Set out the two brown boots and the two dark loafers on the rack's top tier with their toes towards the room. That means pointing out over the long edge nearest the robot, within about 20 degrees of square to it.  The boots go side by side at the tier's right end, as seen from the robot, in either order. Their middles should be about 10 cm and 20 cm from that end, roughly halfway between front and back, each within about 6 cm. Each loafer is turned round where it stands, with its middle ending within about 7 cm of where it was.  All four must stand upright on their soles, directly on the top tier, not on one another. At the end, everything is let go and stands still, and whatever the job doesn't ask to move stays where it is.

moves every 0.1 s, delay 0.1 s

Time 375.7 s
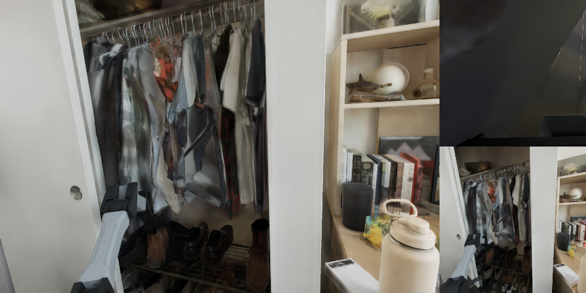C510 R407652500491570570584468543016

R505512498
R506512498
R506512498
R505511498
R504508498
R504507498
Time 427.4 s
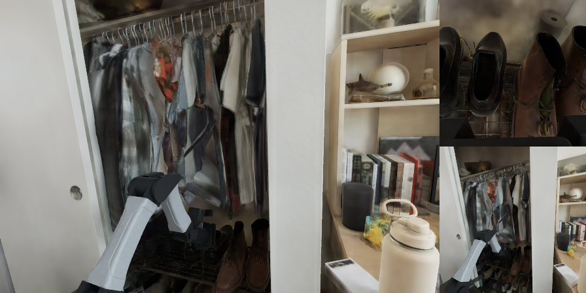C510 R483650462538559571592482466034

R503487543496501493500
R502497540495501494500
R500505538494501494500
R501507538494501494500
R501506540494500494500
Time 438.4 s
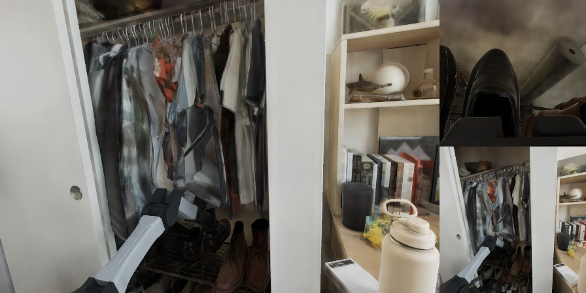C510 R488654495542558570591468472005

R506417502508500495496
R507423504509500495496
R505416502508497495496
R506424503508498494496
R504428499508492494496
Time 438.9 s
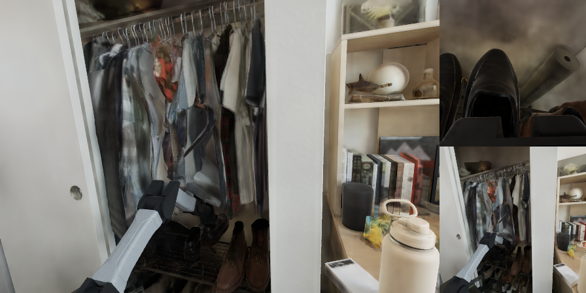C510 R486643494538558572592469476005

R503431495508486493496
R500442487506481493496
R499448483506478493496
R495455481505476493496
R492459480504475494496
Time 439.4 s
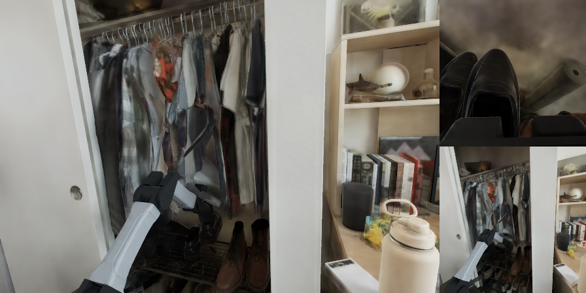C510 R484639488523558578595468496005

R489462482505474494496
R487463483506473494496
R486463483507472494496
R481470481505471495496
R476478480504470497496
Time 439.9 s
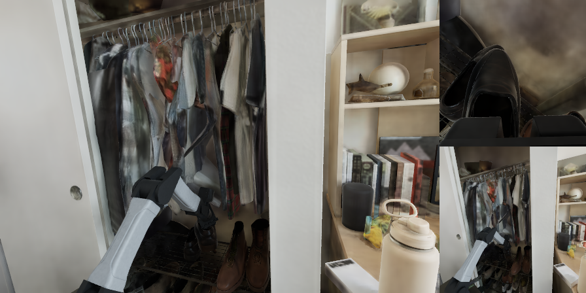C510 R481638478497558581590467527005

R474484478503469498496
R471487476502469498496
R469490475502469498496
R468491476503469499496
R470489480505469498496
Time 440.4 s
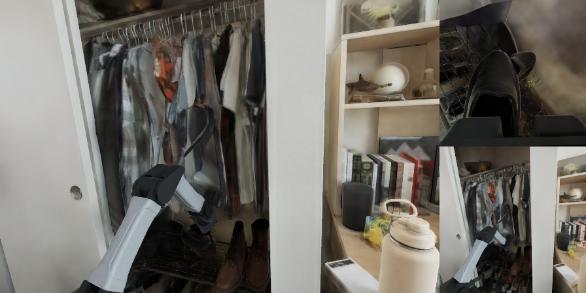C510 R473640470469560574576470557005

R471489485506470498496
R473490489507470498496
R475498494507471499496
R476509500508471499496
R482521508509473499496
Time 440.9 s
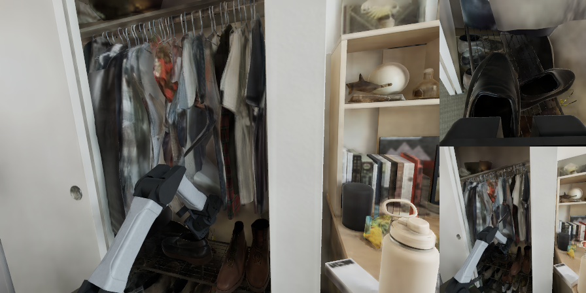C510 R463644463444560557552473581005

R487523512510476499496
R491514515511481499496
R494507516511485499496
R495501517510488500496
R495500516509490501496
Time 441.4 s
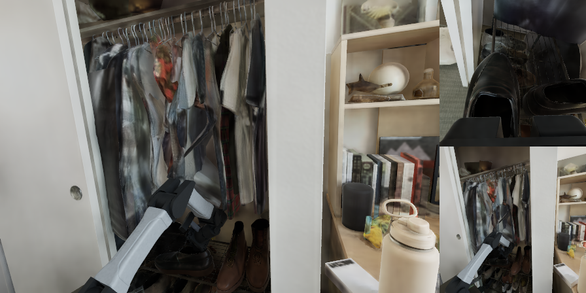C510 R462658465434561545533470589005

R493497512507492502496
R492498508505493502496
R492497507504494503496
R493498507504495502496
R494500505504495502496
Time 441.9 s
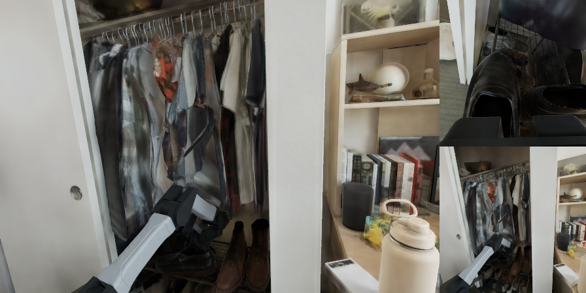C510 R462660468432559543527466590005

R494502503502496502496
R495503502502496501496
R495504501501497501496
R495502500500497501496
R495501498
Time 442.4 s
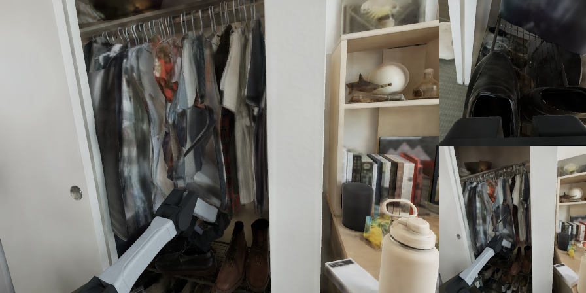C510 R462662470430558542525464590005

R494500498
R494500497
R494500497
R494500497
R495500497
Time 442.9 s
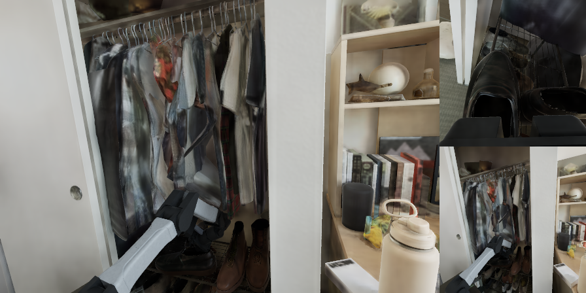C510 R462662470430558542524464590005

R495500498
R496500499
R497500499
R497500499
R497500499
R498500500
R498500500
hold
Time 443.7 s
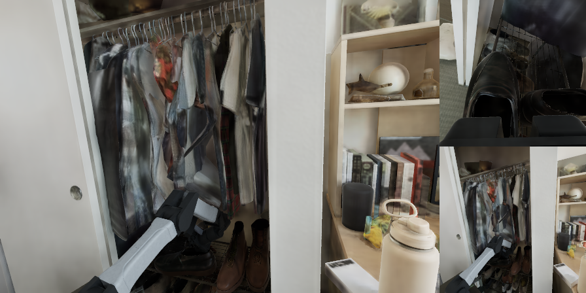C510 R462662469429557541524464590005

hold
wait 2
R500504501500501504496
R499507502499501509496
R499510503499501511496
R501511504501502511496
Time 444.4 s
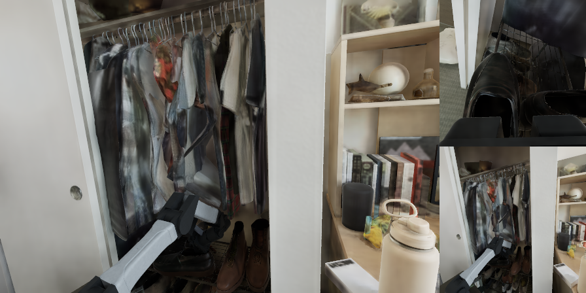C510 R460664469425554539526469592005

R505509505503502507496
R508506505503502504496
R509504504503502502496
R510504504503502501496
R510505502
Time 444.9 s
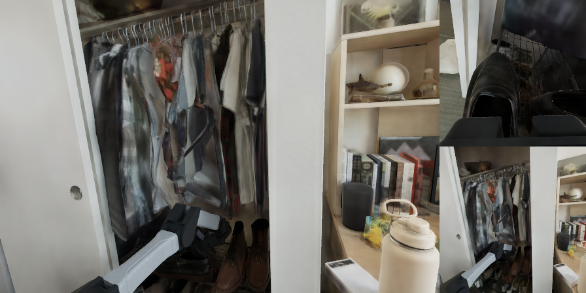C510 R458669470422548539528470591005

R510506502
R510505501
R510503500
R510503499
R510503499
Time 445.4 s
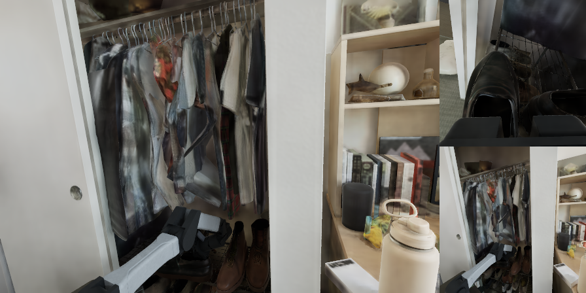C510 R458669471422547540528470591005

R510503499
R510503499
R508503499
R507503499
R506503499
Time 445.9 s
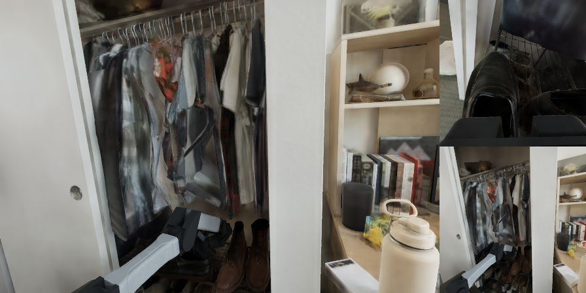C510 R458669471421546541529469591005

R506503499
R506503498
R506503498
R505503498
R505503498
R505503498
R505503498
R504503498
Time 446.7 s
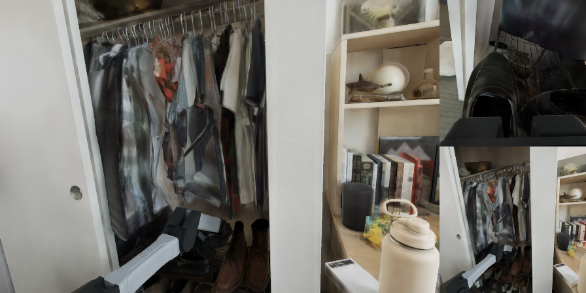C510 R459669471421546541529469591005

R504503498
R503503498
R500503497
R498503497
R498503497
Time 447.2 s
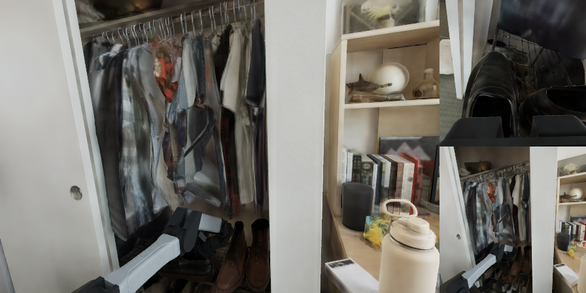C510 R460670472422546542529468590005

R498503497
R498503497
R498503497
R498503497
R498502498
R498502498
R498502499
R499501499
R499502499
R499502499
R499501499
hold
R499501499
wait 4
R500501500500500500523
R500500502500500500523
R501495504501500500520
R502495504501500499500
R505484510504500498500
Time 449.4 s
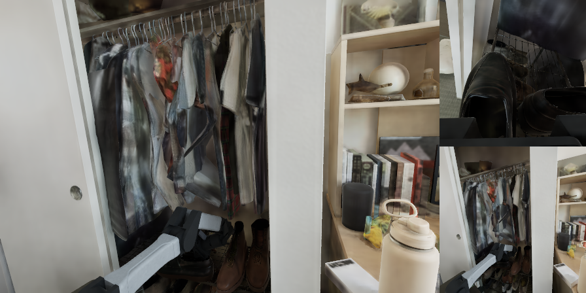C510 R460668472422547542529468590028

R507473515507500497500
R509463514508500497500
R509453513508499498500
R507450508506499500500
R506446508509498502500
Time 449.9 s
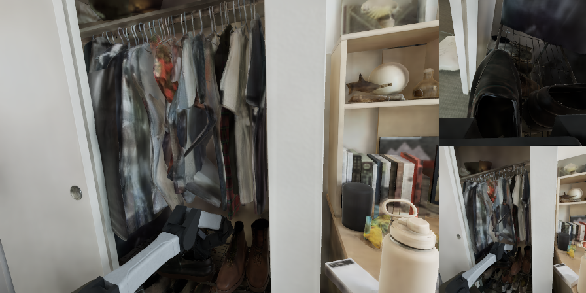C510 R461668468423552537528475593028

R507448515512498501500
R507453519514499501500
R507458523515500500500
R505459523514500501500
R504460522513500501500
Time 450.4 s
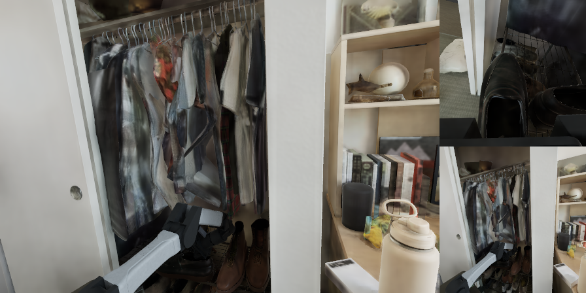C510 R461665466423552536526476593028

R504461522513500502500
R503463521512500502500
R502469518511500502500
R500479511507500503500
R498491505503500503500
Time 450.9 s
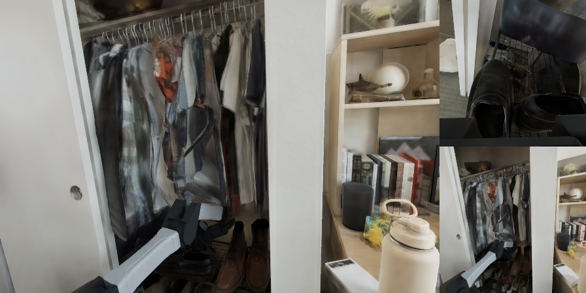C510 R463655472423548541526465590028

R498501501
R498507497
R498510496
R498511495
R498510496
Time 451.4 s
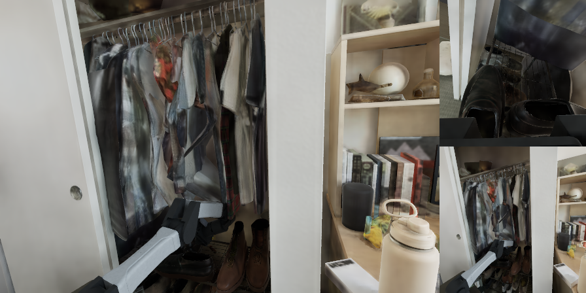C510 R463652473422546542527464589028

R498510496
R498510496
R498510496
R498510496
R499509496
R499508497
R499505498
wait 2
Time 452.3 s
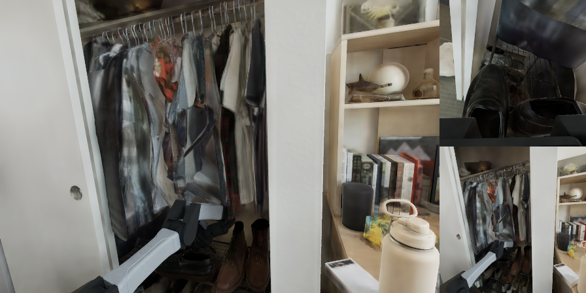C510 R462655472421546541527466590028

hold
R506487507501504499500
R511475514501507498500
R511465514498510500505
R513452517499512500505
R511453515498513501505
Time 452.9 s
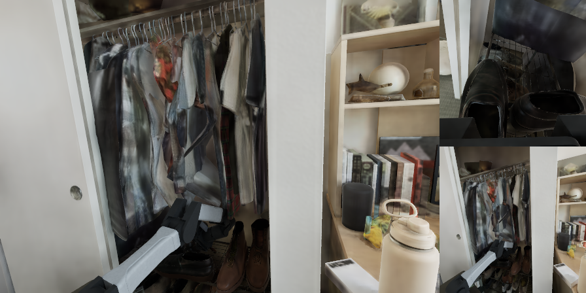C510 R465656474425548547533466588032

R508462509495513503500
R504474503492513505500
R503481500490514506500
R503481500491515506500
R503476503492515505500
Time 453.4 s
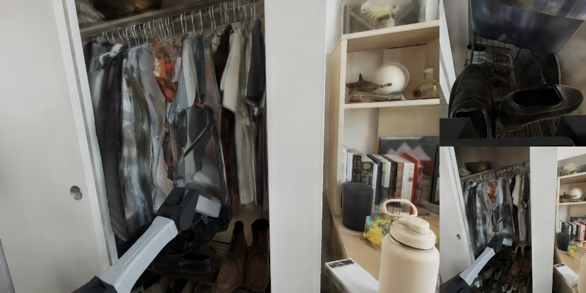C510 R467653476432548555548473583032

R503472504492516505505
R502471505492516505505
R501472504492517506500
R501474504492518506500
R499475503491520506500
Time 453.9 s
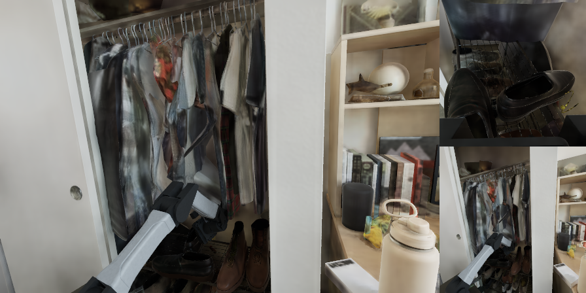C510 R469651475442550564566483573036

R497476504491521507500
R494476505491523507500
R492477505491524508500
R491478504491526509500
R492480503491527509500
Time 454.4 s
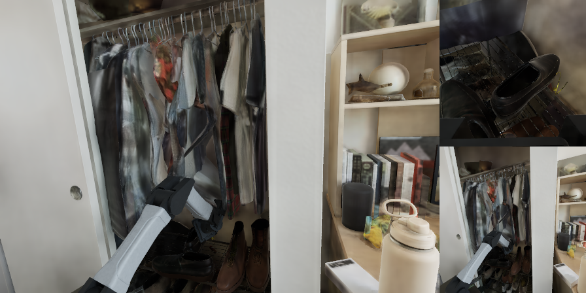C510 R469650475456553572583494556036

R494480502491527509500
R494480503492527508500
R495478504494528507500
R495477505495528507500
R495478505496528507500
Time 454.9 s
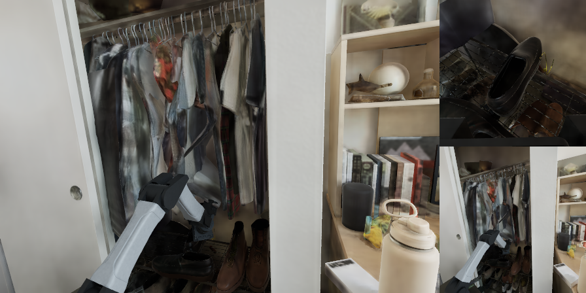C510 R467651473475560576596508525036

R495478505497528507500
R496478503497528506500
R496478503498528506500
R497478504499529506500
R497477504500529505500
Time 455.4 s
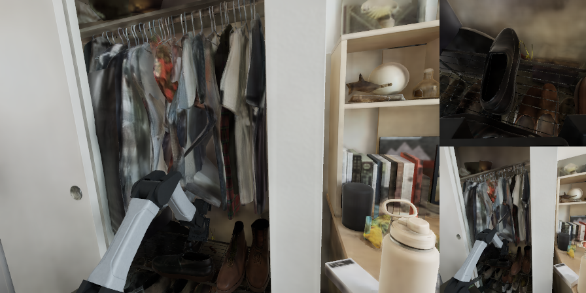C510 R466652471498566575598517487036

R497478503500529505500
R497478503501529505500
R497478503502529505500
R497479502502529505500
R497480502502529504500
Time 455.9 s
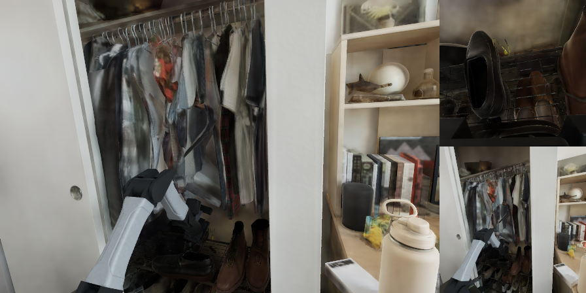C510 R464652468519571568586521454036

R496481501502529504500
R496479501503529504500
R496478502504530504500
R497476504505530503500
R497474506506530503500
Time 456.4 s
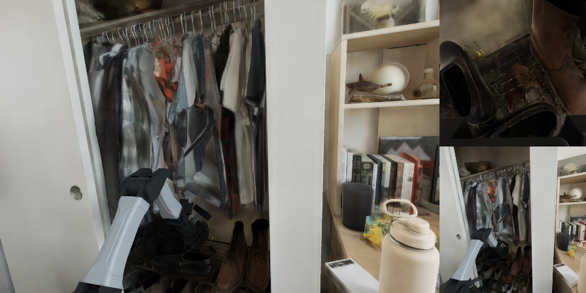C510 R463655464537576553563521425036

R498471510508529502500
R499467516510529501500
R500465520511529501500
R499466521511529501500
R499470520512529501500
